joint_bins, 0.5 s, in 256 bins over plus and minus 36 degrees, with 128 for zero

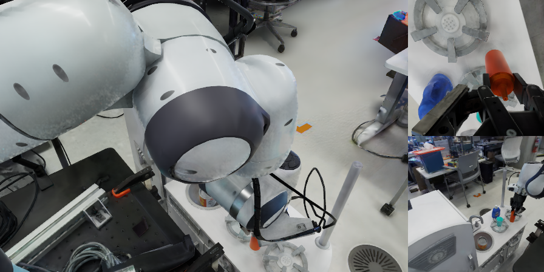R joints -22 68 12 -102 -26 171 -61, 571 -44 124, 6 11 -99, -93 36 -1, 33. Camera 161 -345 913, 44 61 -66, 81 -58 0

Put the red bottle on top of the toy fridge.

158 128 134 143 118 152 123 1
